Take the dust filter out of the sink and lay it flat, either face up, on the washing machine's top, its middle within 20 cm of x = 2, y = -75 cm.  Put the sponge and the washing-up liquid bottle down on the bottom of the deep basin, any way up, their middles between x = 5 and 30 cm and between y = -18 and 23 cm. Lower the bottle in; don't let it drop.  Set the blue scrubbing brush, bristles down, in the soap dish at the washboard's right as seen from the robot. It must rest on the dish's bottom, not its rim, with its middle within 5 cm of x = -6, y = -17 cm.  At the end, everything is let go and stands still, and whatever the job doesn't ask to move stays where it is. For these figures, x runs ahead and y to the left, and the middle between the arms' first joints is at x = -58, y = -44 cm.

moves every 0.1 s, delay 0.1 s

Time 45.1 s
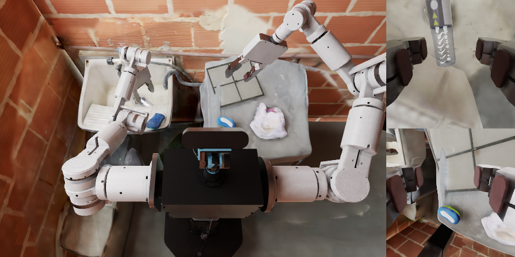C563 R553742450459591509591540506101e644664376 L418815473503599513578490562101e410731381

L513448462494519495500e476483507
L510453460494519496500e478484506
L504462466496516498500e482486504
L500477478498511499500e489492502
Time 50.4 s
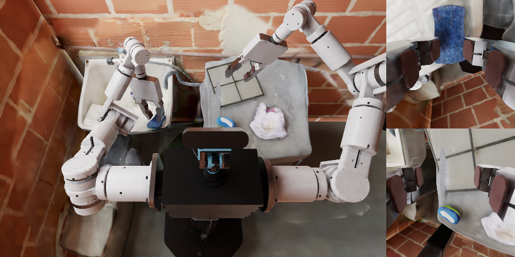C563 R553742450459591509591540506101e644664376 L443786412507597478591484460049e400729383

hold
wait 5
L500501503501499499531
L500502505501498499531
L500502505501498499511
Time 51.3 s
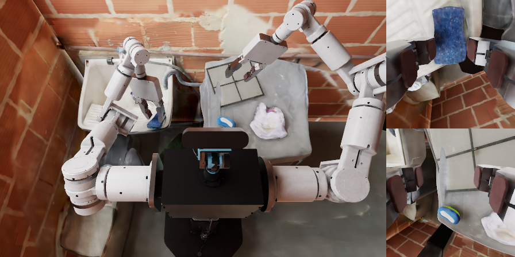C563 R553742450459591509591540506101e644664376 L443786413508597479591484461073e400729383

L500502504501498498500
L500502503
L499502503501499499500
L500501503502499499500
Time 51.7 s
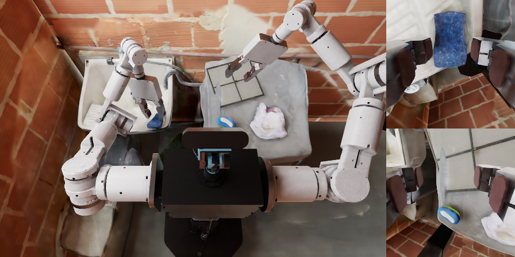C563 R553742450459591509591540506101e644664376 L443786415511597481591482463079e399730382

L500501503
L500502503501499499500
L499502502
L499501502500499499500
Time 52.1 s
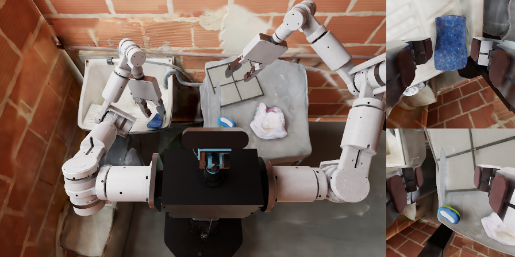C563 R553742450459591509591540506101e644664376 L443787416512598483592482464079e398731381

L500501502501498499500
L500501502
L500501502
L500501502500499499500
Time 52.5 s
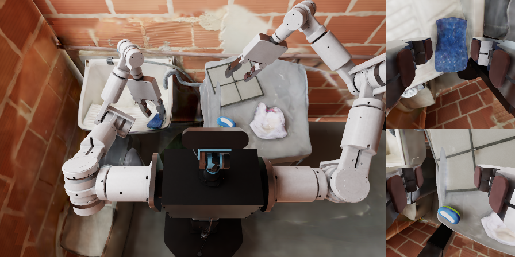C563 R553742450459591509591540506101e644664376 L443787417514598484592481465079e397732381

L500501502
L499501503501499499500
L500501503
L500501502
